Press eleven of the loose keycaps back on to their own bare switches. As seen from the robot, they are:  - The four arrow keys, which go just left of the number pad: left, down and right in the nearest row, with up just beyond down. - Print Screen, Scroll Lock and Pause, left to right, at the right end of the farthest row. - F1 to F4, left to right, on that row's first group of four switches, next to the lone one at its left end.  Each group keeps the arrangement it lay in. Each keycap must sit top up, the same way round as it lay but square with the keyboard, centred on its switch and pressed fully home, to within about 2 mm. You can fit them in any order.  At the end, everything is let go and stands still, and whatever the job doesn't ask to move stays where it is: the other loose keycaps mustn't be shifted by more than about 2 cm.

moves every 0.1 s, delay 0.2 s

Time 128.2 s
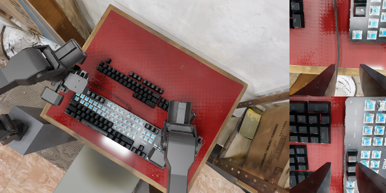C584 R518695239497600505447503415022 L438696282505600506451507413021

hold
hold
hold
hold
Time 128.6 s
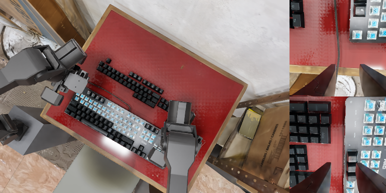C584 R518695239497600505447503415022 L438696282505600506451507413021

done
